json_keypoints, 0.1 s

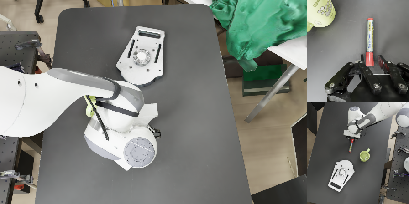R 554 -128 26, -2 47 -88, 100 3 -1, 38. Camera 577 -449 910, 3 44 -90, 100 -6 1
{"arm": {"points": [556.7, -184.1, 131.4, 525.2, -128.4, 25.9, 583.5, -126.7, 25.4]}}

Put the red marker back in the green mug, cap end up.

{"arm": {"points": [558.9, -184.0, 127.3, 529.4, -128.7, 21.5, 583.6, -127.1, 21.1]}}
